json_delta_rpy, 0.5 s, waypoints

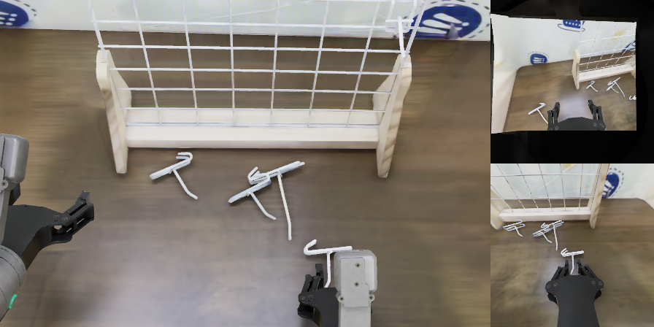R 422 -100 25, 85 4 -53, 4 -100 0, 20. L 457 222 181, 77 -13 -62, -14 -99 3, 72. Camera 123 3 1015, 41 0 -91, 1 -100 0

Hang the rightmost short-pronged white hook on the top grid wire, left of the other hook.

{"right": {"position": {"x": 8.1, "y": 0.9, "z": -11.9}, "rotation": {"roll": 0.0, "pitch": 0.0, "yaw": 0.1}, "grip": 0.22}}
